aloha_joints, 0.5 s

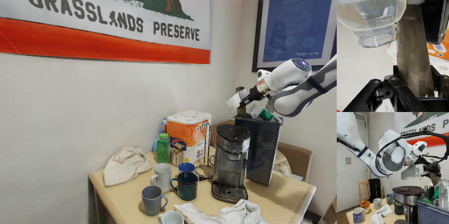R joints -21 10 -3 -119 -26 186 -5, 707 -261 427, 78 -30 -55, 8 92 -39, 47. Camera 260 590 575, 77 -60 -21, -62 -79 0
[-0.363, 0.175, -0.060, -2.079, -0.452, 3.250, -0.080, 0.53]

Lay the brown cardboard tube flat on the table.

[-0.367, -0.057, 0.066, -2.011, -0.301, 2.912, -0.179, 0.08]
